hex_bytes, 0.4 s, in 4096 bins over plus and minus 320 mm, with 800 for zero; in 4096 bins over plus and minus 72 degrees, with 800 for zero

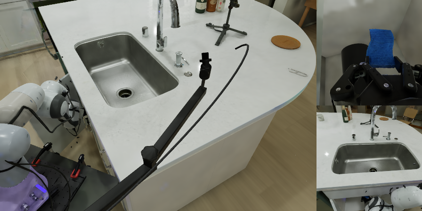R -453 1175 1088, 59 68 43, -38 -23 90, 61. Camera 1522, 0 70 71, 100 0 0

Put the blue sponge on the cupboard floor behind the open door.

7FC800800800800800C0A
